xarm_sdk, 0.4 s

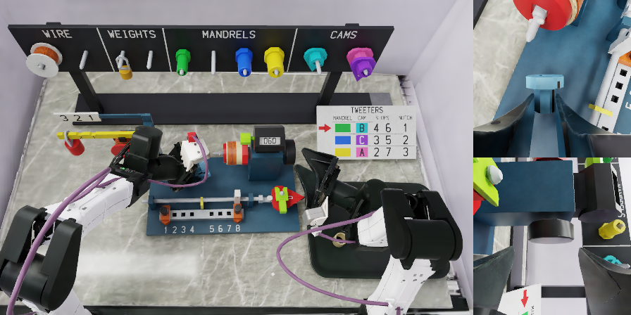R 385 -189 120, 47 88 -1, 2 0 100, 85. L 384 75 79, 33 -77 -55, -93 -37 -5, 26. Camera -24 5 951, 46 -3 -89, -2 -100 3
right.set_servo_cartesian([385.3, -188.8, 119.7, 90.4, -1.0, 151.7])
right.set_gripper_position(845)
left.set_servo_cartesian([384.2, 74.7, 79.4, -175.2, -56.6, -72.3])
left.set_gripper_position(258)

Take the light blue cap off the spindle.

right.set_servo_cartesian([384.4, -195.1, 130.5, 89.6, 0.8, 151.2])
right.set_gripper_position(850)
left.set_servo_cartesian([395.0, 69.9, 37.6, -181.9, -58.7, -59.5])
left.set_gripper_position(0)
